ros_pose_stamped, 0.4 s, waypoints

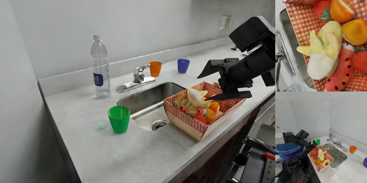R 319 34 174, 62 -17 -77, -71 31 -64, 74. Camera 87 469 418, 69 -51 -50, -59 -81 1
pose: {position: {x: 0.3186, y: 0.0340, z: 0.1742}, orientation: {x: -0.529, y: 0.776, z: -0.259, w: 0.224}}
gripper: {position: 0.0740}

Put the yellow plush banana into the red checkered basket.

pose: {position: {x: 0.3207, y: 0.0609, z: 0.2257}, orientation: {x: -0.480, y: 0.713, z: -0.333, w: 0.388}}
